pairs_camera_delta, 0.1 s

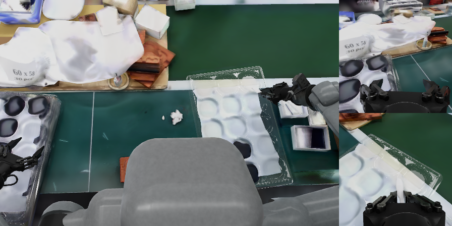R 366 -82 1259, -44 -9 90, 67 -70 26, 16. L -479 104 1092, 29 -53 79, 94 32 -13, 89. Camera 1239, 1 -34 -94

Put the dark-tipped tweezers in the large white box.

R: position x=+70 y=-5 z=+3 rotation rx=-0.1 ry=+2.7 rz=+7.5 grip=-14
